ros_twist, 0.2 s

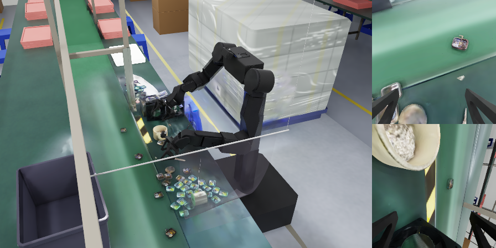R 437 -220 95, 78 3 -62, 62 0 78, 99. L 516 142 81, 73 -20 -65, -31 -95 -6, 93. Camera 869 1485 1225, -28 -78 -56, -94 34 0

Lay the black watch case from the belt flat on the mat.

right_twist: {linear: {x: 0.000, y: 0.000, z: 0.000}, angular: {x: 0.00, y: 0.00, z: 0.00}}
right_gripper: {position: 0.099}
left_twist: {linear: {x: 0.151, y: -0.162, z: -0.020}, angular: {x: 0.20, y: 0.65, z: -0.69}}
left_gripper: {position: 0.086}
